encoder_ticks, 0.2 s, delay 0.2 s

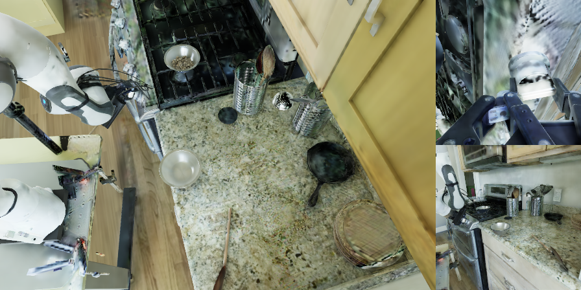R joints 14 18 42 -146 -151 147 79, 281 441 14, 54 53 -66, -64 -25 -72, 44. Camera 561 -267 945, 4 44 -90, 100 -8 1
2207,2250,2530,391,327,3725,2941,44

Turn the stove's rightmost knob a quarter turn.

2267,2239,2469,414,359,3772,2664,7
